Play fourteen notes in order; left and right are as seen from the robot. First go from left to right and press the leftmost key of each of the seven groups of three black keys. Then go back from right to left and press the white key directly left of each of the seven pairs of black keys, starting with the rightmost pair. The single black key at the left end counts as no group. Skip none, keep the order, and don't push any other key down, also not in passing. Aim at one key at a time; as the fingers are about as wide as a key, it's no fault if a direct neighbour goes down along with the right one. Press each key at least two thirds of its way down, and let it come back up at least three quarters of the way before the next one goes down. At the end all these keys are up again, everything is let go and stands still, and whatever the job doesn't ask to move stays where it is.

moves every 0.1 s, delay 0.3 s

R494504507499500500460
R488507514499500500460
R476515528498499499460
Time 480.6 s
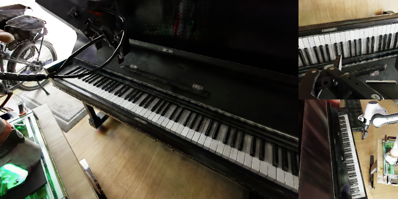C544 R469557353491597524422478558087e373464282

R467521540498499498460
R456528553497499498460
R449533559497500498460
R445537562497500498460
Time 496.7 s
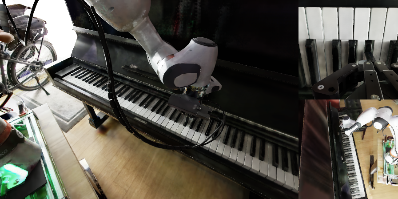C544 R540634351501600499415502552001e451496324

hold
hold
hold
R500487498
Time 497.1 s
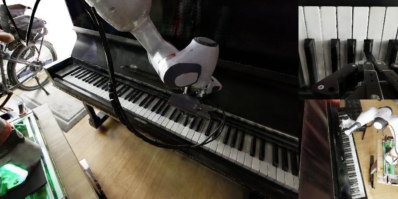C544 R539634351500600500415500552001e451496323

R501475498
R523471485
R543469471500500498500
R565476457
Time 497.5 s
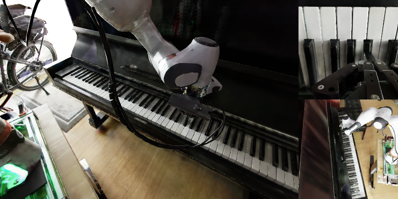C544 R539634351500600500415500552001e451496323

R578486448500500496500
R581500449500500496500
R580510454499500497500
R562517471
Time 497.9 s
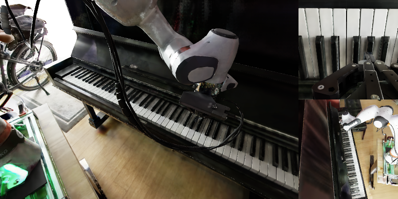C544 R550626343500600501415500552001e453497320

R546519485
R530517497
R519513502
R513507502
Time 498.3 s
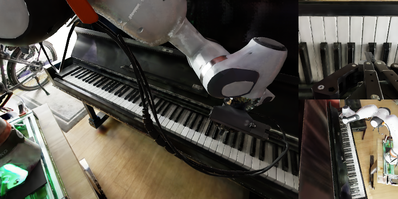C544 R567626330501600501415500553001e460508314

R510503502
R508501502
R507501502
R506501502
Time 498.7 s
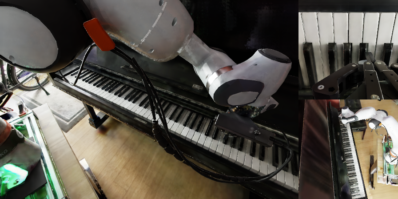C544 R573633329501600501415501553001e464518314

R506501501
R505500501
R505499501
R505499501
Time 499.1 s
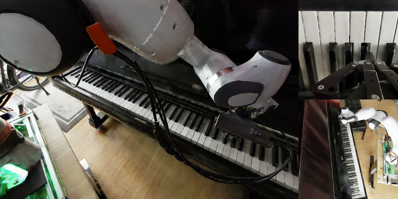C544 R573634329502600501415501552001e464519314

R505499501
R505499501
R504499501
R503499500
R503499500
R502500499
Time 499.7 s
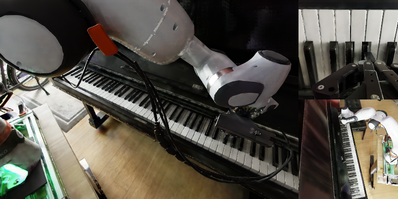C544 R574634329502600501415501552001e464520314

hold
hold
hold
R501488499
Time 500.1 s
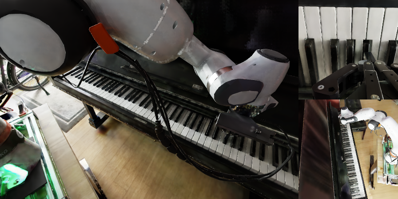C544 R574634329503600500414502552001e464520315

R502475499
R516470490499492493500
R528467481496485488500
R545473468494476482500
R556480459492471478500
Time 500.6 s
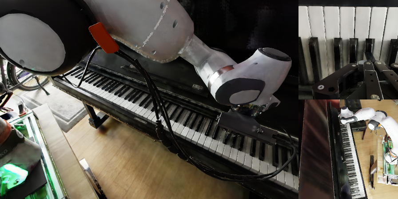C544 R576632329504600500414504551001e464520315

R561490454491469477500
R565497454491469477500
R559505463492472479500
R554508471493476481500
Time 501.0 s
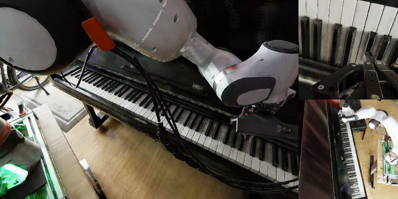C544 R590624321522597498408522532001e464520312

R541510481496483487500
R530508489498490492500
R521505496499494495500
R515502499499497496500
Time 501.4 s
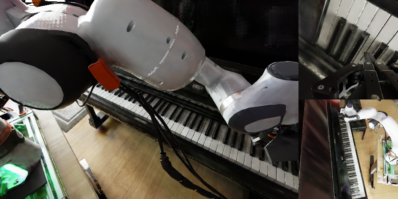C544 R605626309541591499409541506001e467529306

R510500500499498497500
R507500499
R505499499
R504499499
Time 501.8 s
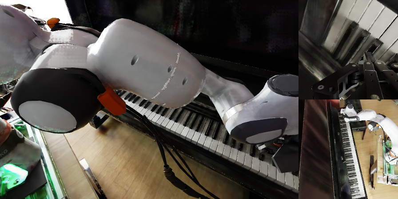C544 R609629308545589500411545500001e468538304

R503500500
R503500500
R503500500
R503500500
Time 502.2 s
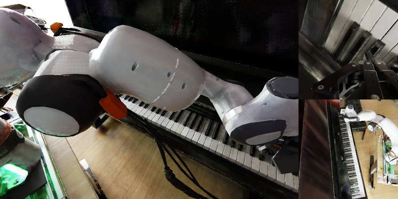C544 R610630308546589500411546500001e468541304

R503500500
R503500500
R503500500
R502500500
